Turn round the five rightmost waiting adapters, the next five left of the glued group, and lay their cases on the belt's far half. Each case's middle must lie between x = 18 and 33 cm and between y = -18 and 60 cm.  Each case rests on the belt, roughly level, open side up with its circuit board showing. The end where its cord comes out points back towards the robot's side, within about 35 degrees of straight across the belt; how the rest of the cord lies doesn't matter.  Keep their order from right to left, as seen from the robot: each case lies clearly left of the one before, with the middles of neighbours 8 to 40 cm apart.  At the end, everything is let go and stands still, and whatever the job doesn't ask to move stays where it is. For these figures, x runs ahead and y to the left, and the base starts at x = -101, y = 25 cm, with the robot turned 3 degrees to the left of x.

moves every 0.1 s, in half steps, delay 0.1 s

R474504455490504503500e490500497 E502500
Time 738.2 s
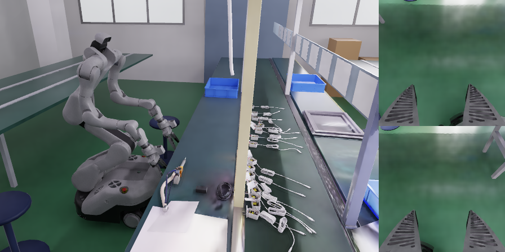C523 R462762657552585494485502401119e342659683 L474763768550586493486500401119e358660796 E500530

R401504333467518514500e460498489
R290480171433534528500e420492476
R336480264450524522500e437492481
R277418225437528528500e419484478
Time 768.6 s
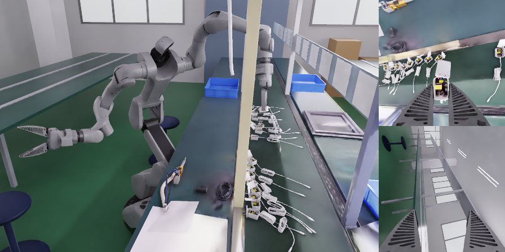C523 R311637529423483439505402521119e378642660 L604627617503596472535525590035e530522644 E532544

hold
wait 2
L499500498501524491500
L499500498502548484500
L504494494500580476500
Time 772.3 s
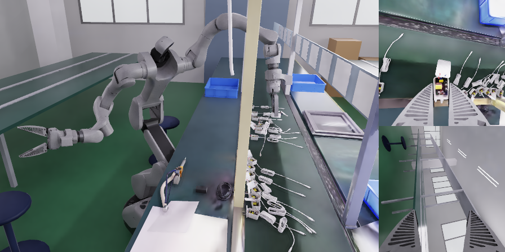C523 R311637529423483439505402521119e378642660 L625640612512597479494480402035e549523658 E532544

L615632494518494486500e562630421
L603644497518496486500e552642429
L589648494517500488500e546652441
L571648493515502489500e537656456
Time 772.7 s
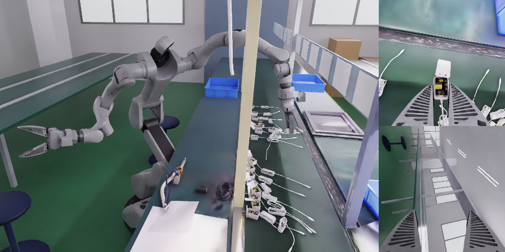C523 R311637529423483439505402521119e378642660 L646665608521597489495490401035e560548645 E532544

L553646501516504491500e525646467
L534634503514504492500e515632480
L519614503508504494500e506610489
L511586504507504495500e502584495
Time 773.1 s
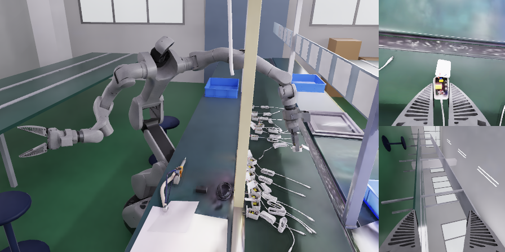C523 R311637529423483439505402521119e378642660 L654690608526596496492498400035e564572640 E532544

L504554500506504498500e499554498
L503524501e501524502
L505506507
L505500507
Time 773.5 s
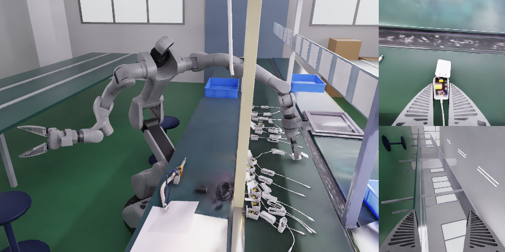C523 R311637529423483439505402521119e378642660 L654696607527596497490499400035e564581639 E532544

L504500505
L504500505
L504498505
L502498504
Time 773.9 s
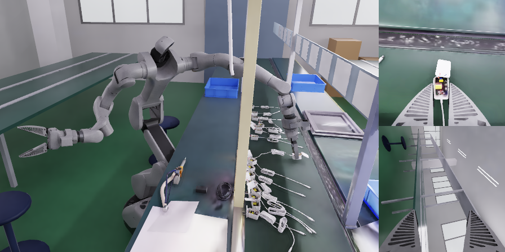C523 R311637529423483439505402521119e378642660 L654696607527596497490500400035e564581639 E532544

hold
hold
L503496497
L504498498
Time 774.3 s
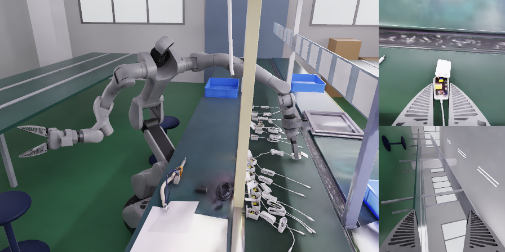C523 R311637529423483439505402521119e378642660 L654697608527596498490500400035e564581639 E532544

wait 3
L498504501
L498506501
L500508500
L500508500
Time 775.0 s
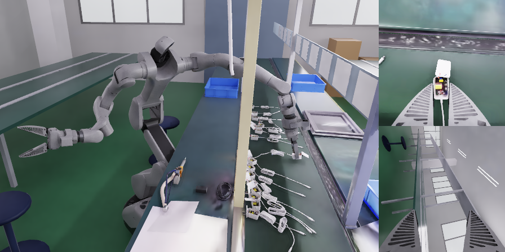C523 R311637529423483439505402521119e378642660 L654697607527596498490500400035e564581640 E532544

L500508500
L499508498
L499508498
L499508498
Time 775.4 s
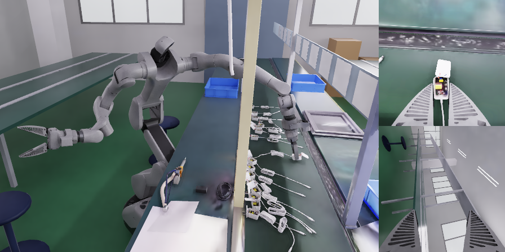C523 R311637529423483439505402521119e378642660 L654698608527596498490501401035e564583640 E532544

L499506498
L501506497
L501506497
L498508496
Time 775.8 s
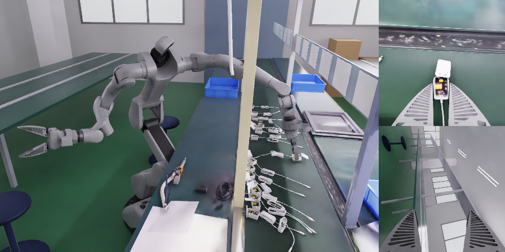C523 R311637529423483439505402521119e378642660 L655699608528596498490501401035e565584640 E532544

L497508497
L498506496
L498502496
L498502496
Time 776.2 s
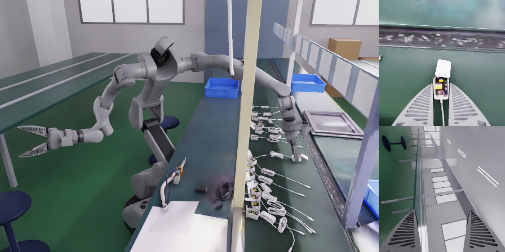C523 R311637529423483439505402521119e378642660 L654700608527596498490501401035e565584640 E532544

hold
L500500496
L500500496
hold
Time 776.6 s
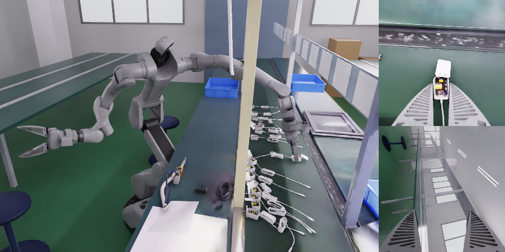C523 R311637529423483439505402521119e378642660 L654700608527596498490501400035e565585640 E532544

hold
hold
hold
L500500500498498501523
L500500500498498501523
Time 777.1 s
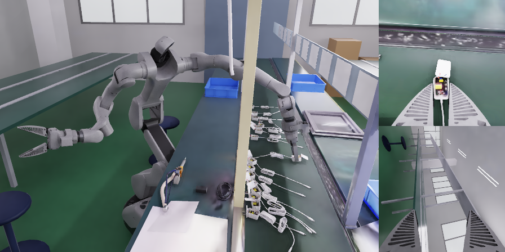C523 R311637529423483439505402521119e378642660 L654700607527596497490500400042e565585640 E532544

L500500500500500500516
hold
hold
hold
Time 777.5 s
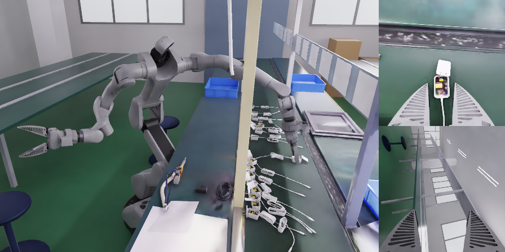C523 R311637529423483439505402521119e378642660 L654700607527596497491500400057e564583640 E532544

hold
L496488502
L494476501
L497466503
L496466502
L495466504
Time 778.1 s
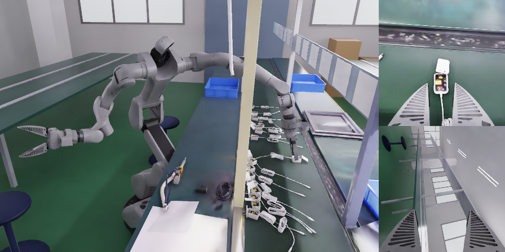C523 R311637529423483439505402521119e378642660 L652696607527596497491500400057e563578638 E532544

L495466504
L499470503
L501472502496484500500
L502472504491470499500
